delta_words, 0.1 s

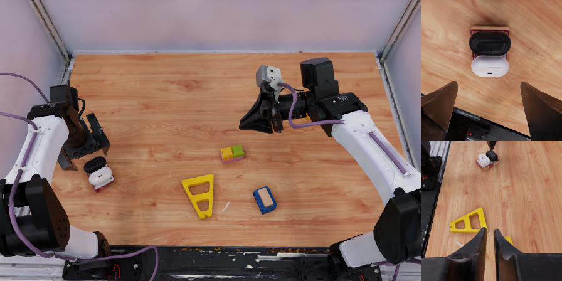R 59 679 443, -97 26 2, 3 2 100, 12. L -355 827 433, -16 96 24, 84 1 54, 80. Camera 943, -2 86 50, 100 3 0

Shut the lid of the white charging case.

R right 0 tipaway 0 close 1 L left 2 up 3 tipaway 0 open 1
